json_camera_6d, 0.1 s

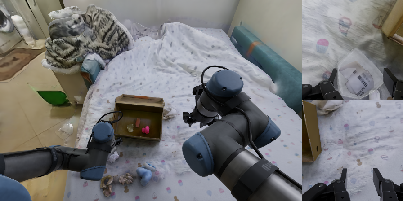R 193 105 621, 3 48 88, 99 9 -8, 41. L -228 257 782, -18 47 87, 91 -25 32, 68. Camera 987, 0 -69 -72
{"right": {"position": [0.193, 0.105, 0.621], "rotation": [0.122, -0.871, 0.476, 0.992, 0.094, -0.084], "gripper": 0.041}, "left": {"position": [-0.228, 0.257, 0.782], "rotation": [-0.371, -0.846, 0.383, 0.912, -0.253, 0.323], "gripper": 0.068}}

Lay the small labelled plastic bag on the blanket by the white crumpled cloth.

{"right": {"position": [0.193, 0.105, 0.621], "rotation": [0.122, -0.871, 0.476, 0.992, 0.094, -0.084], "gripper": 0.041}, "left": {"position": [-0.230, 0.247, 0.775], "rotation": [-0.371, -0.848, 0.379, 0.912, -0.255, 0.321], "gripper": 0.063}}
